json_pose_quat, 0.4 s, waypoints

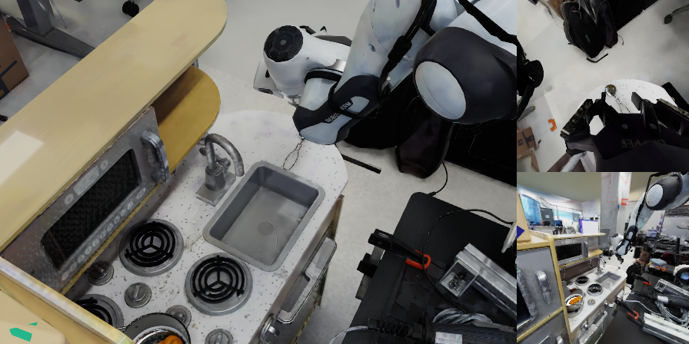R 629 -379 118, 1 -48 -88, -85 46 -26, 56. Camera 275 432 983, 33 -54 -78, -85 -52 0
{"arm": {"position": [0.629, -0.379, 0.118], "rotation": [0.117, 0.473, -0.845, 0.220], "gripper": 0.056}}

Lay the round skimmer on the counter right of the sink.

{"arm": {"position": [0.630, -0.380, 0.115], "rotation": [0.118, 0.474, -0.845, 0.219]}}
